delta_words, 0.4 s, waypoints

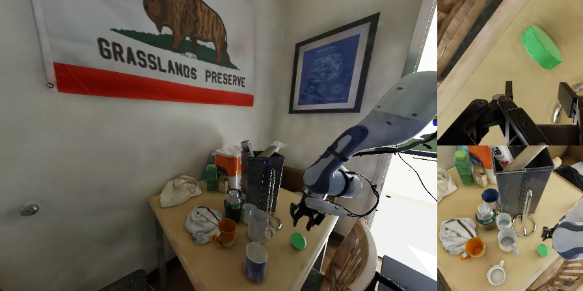R 396 497 550, -18 98 -1, -96 -18 22, 55. Camera 571, 0 21 98, 100 -2 0

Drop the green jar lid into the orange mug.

R left 6 up 1 near 14 tipaway 2 ccw 30 tipleft 9 close 1
